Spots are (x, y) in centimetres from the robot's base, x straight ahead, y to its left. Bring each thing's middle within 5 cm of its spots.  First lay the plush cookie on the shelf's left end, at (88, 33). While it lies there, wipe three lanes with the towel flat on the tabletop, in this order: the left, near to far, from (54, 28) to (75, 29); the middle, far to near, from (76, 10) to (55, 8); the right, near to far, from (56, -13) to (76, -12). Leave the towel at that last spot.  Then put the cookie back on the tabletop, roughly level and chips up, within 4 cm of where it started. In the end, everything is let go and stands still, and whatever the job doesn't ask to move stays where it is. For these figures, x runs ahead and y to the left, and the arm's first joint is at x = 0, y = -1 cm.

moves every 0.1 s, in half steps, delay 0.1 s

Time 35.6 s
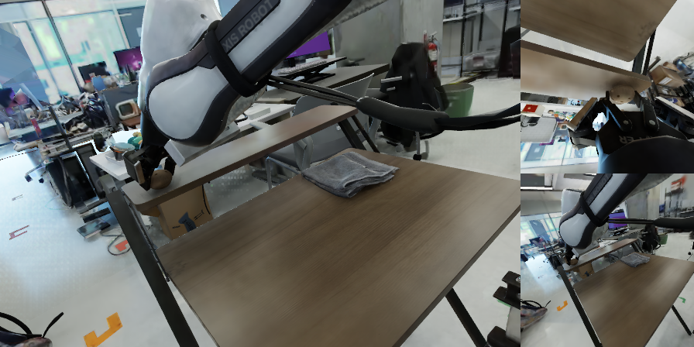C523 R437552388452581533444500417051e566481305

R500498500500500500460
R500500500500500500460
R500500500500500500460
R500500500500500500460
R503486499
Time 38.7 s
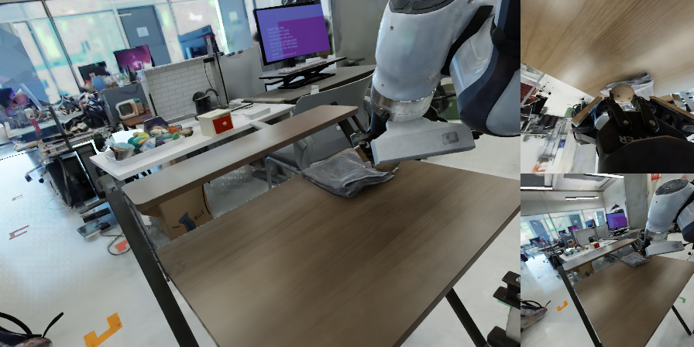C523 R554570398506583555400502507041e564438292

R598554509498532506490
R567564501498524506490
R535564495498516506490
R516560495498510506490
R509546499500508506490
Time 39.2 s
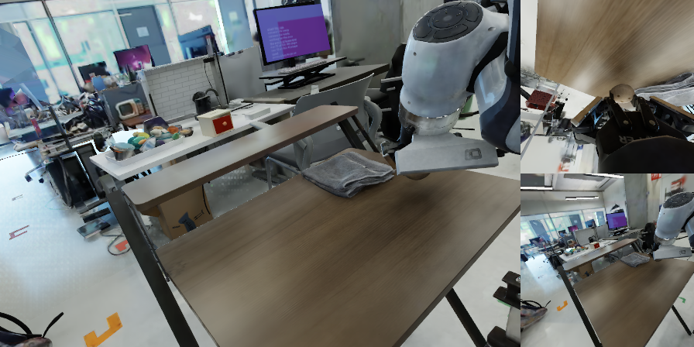C523 R568579399514583553402503522041e564444296

R510534503500506506490
R511520504500506506490
R512510502500506506490
R512504502499506508490
R513502500498506508490
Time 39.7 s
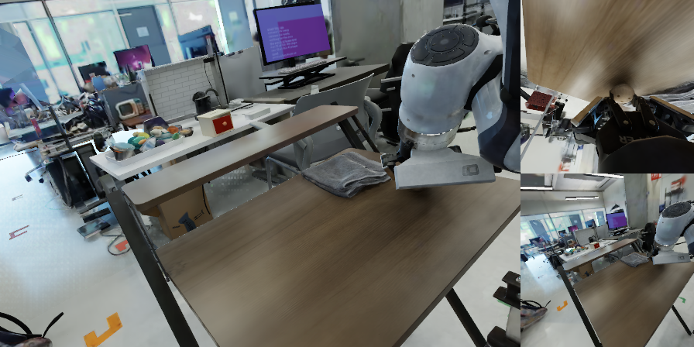C523 R568584399515583554402503522041e563449296

R513502500498506508490
R513502500498506508490
R511502497498506506490
R508500496
R502500494
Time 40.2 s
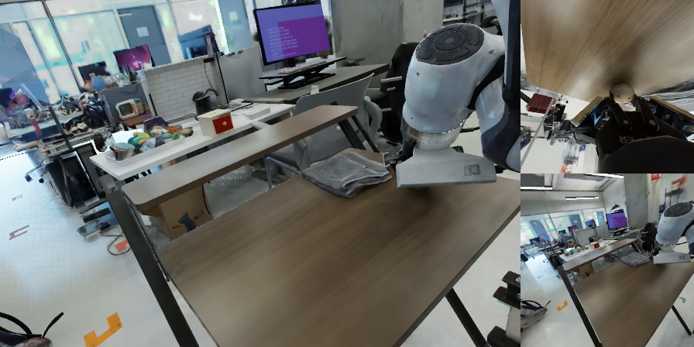C523 R570585400514583553403500524041e563450298

R498498493
R498496493
R497496495
R500496494
R502498494
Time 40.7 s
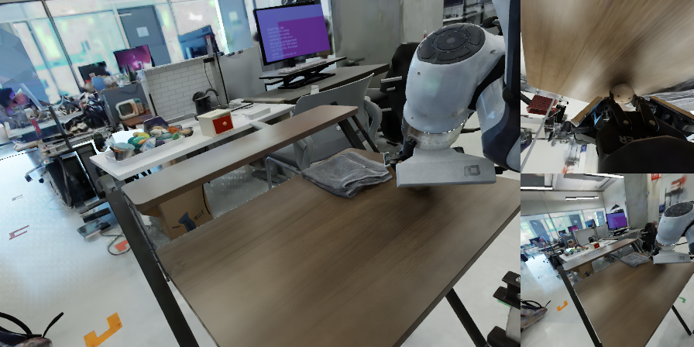C523 R569585400513584553403499525041e564449298

R504498495
R506498496
R505498497
R505498497
hold
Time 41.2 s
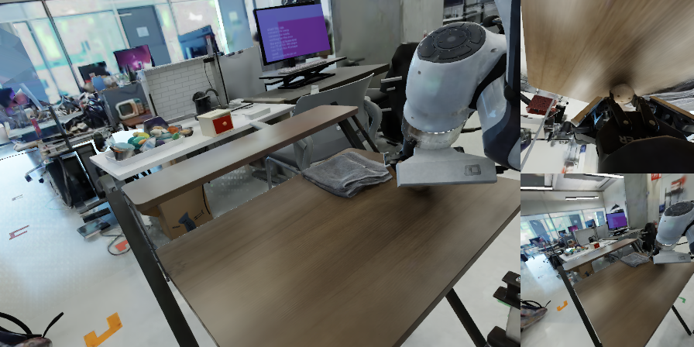C523 R569584399513584553403500525040e564449298

hold
hold
hold
hold
R499500502500500500540
R499500502500500500540
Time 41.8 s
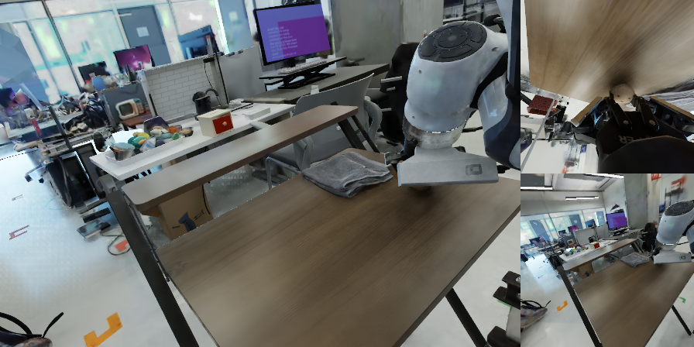C523 R570584399513584553403500525040e564449298

R499500502500500500540
R499500502500500500540
R499500502500500500531
R499500502500500500522
R497490497500500500513
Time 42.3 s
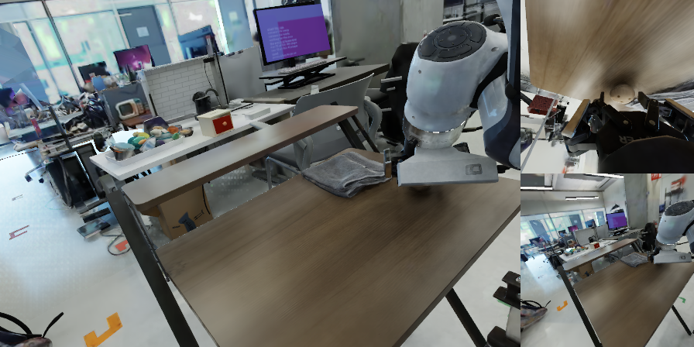C523 R570584399514584553403500525082e564448298

R497480491
R494458479
R493438468
R493410456
R493386445
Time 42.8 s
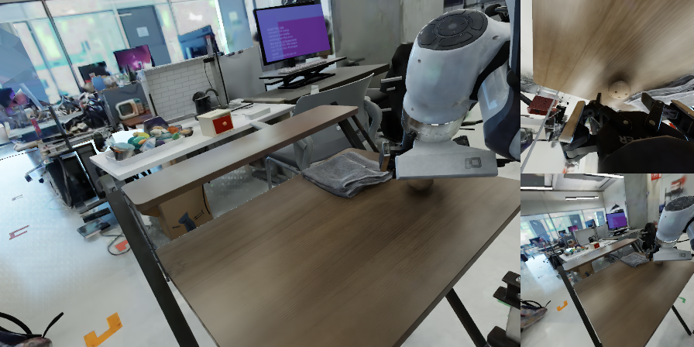C523 R568580398513584553403499525089e565444296

R493378443
R498376442
R500392449
R503408457
R505434466
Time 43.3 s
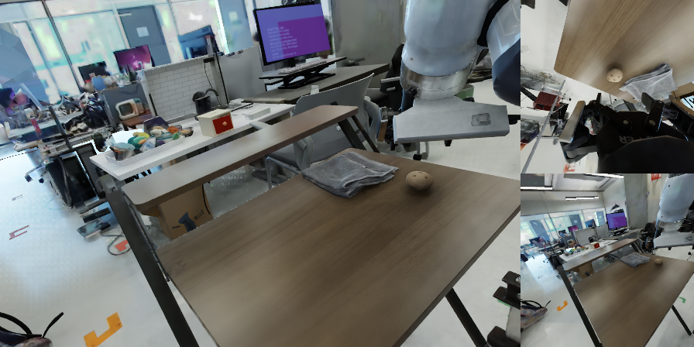C523 R566560391513584553403499526089e568427286

R506452477
R505470485
R504482493
R503488497
R503490499
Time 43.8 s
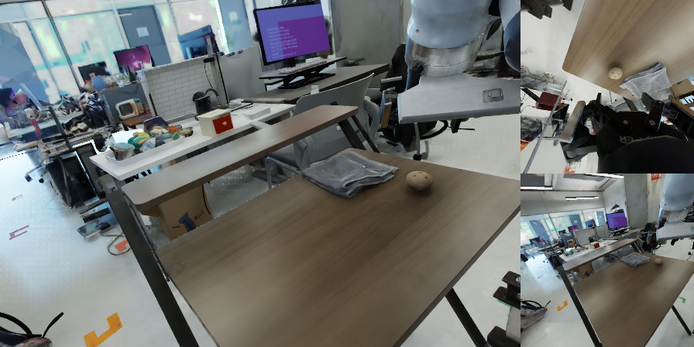C523 R566554388513585552404499526089e571420282

R500488500
R499488502
R499490502
R499492502
hold
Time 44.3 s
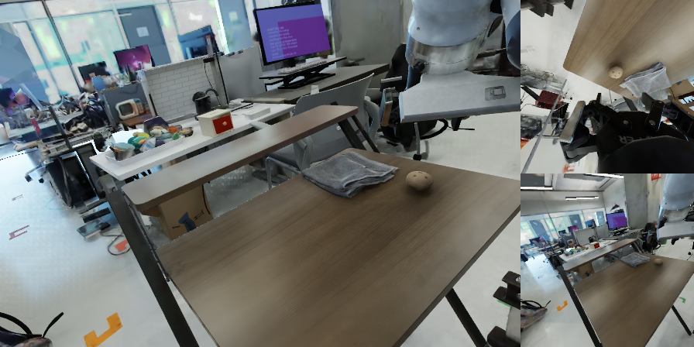C523 R567553388514584552403500525089e571420281

hold
hold
hold
hold
hold
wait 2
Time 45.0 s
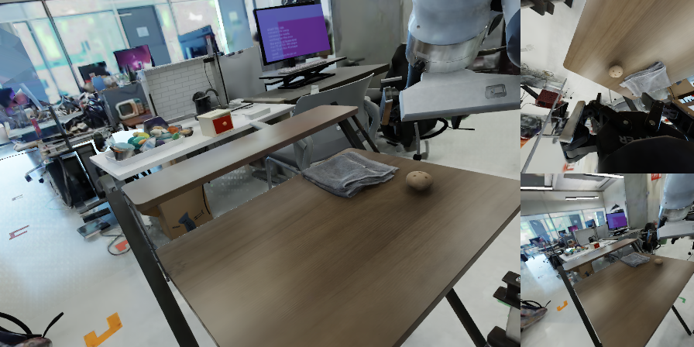C523 R567553388514584553403500525089e571420281

hold
hold
hold
hold
hold
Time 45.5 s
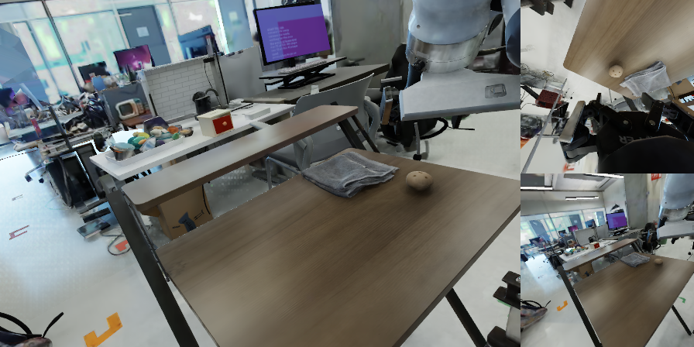C523 R567553388514584553403500525089e571420281

hold
hold
hold
hold
hold
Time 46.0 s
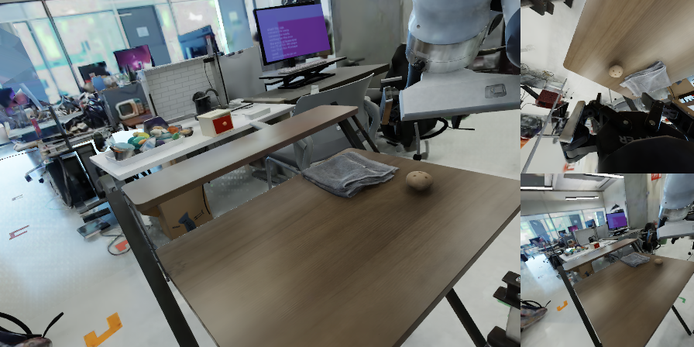C523 R567553388514584553403500525089e571420281

done
